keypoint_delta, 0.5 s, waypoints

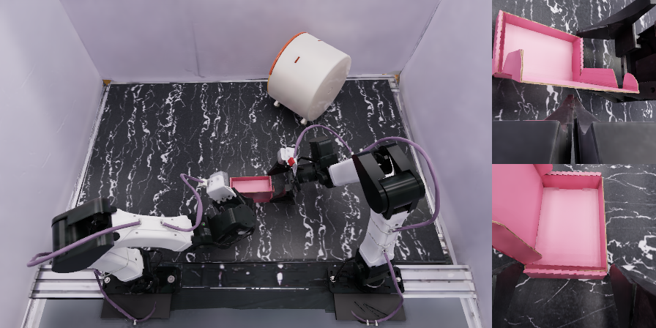R 72 928 474, -95 29 -5, -5 0 100, 91. L -1 862 393, 25 41 88, 81 -58 3, 0. Camera 966, -1 86 51, 100 1 0

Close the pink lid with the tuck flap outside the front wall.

R497508501499504498503506507 L498504503497502500496501500
